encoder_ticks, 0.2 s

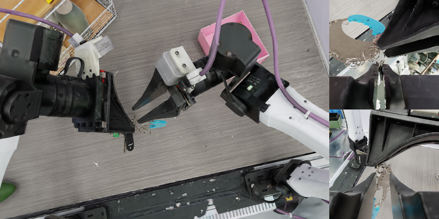R joints 33 87 62 21 -73 -5, 230 34 304, -27 96 -2, 96 27 1, 25. L joints -27 96 108 -85 40 -19, 212 66 307, -9 -67 -74, -21 -71 67, 7. Camera 141 5 764, 18 -4 -98, -22 -98 0
2421,3034,2753,2283,1219,1997,25,1737,3135,3271,1082,2498,1828,7

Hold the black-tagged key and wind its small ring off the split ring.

2421,3033,2735,2280,1214,2003,25,1737,3135,3271,1082,2498,1828,0
